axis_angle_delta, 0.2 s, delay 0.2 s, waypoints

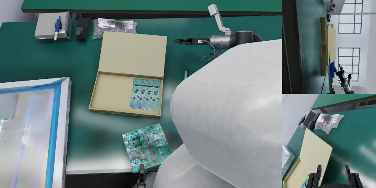R 473 -393 99, 80 42 -43, 2 -73 -68, 52. L 173 64 57, 75 -66 -9, 7 -5 100, 2. Camera 41 178 852, 39 -32 -87, -63 -78 0

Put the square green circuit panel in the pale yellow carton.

right position: 0.0 0.0 0.0; rotation: -0.95 0.15 -0.27 0.1; gripper: 5.3
left position: 9.9 -1.4 4.8; rotation: 0.35 0.55 -0.76 10.3; gripper: 0.0
